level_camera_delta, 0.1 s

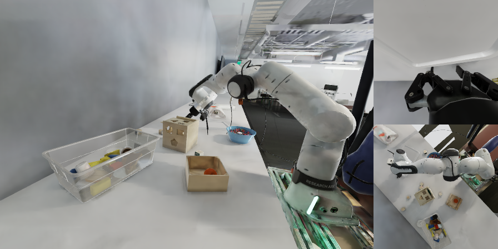R -9 347 1206, -61 77 20, -29 1 -96, 74. Camera 358, 2 29 96, 100 -6 0

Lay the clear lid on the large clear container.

R536498488497496500501
